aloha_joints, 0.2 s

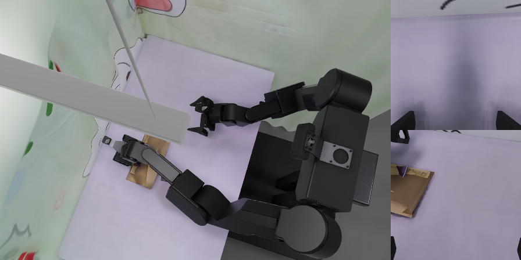R joints -8 16 37 -112 -9 -29 51, 428 -89 110, 84 18 -51, 21 -98 0, 96. L joints 48 -1 -34 43 27 18 -56, 656 108 34, 51 -3 -86, -5 -100 0, 62. Camera 299 258 1334, 8 -24 -97, -95 -32 0
[0.844, -0.021, -0.591, 0.758, 0.465, 0.322, -0.974, 0.62, -0.148, 0.282, 0.651, -1.954, -0.152, -0.504, 0.890, 0.96]

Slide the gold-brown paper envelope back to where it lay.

[0.847, -0.014, -0.590, 0.708, 0.469, 0.312, -0.948, 0.61, -0.148, 0.282, 0.651, -1.954, -0.152, -0.504, 0.890, 0.97]
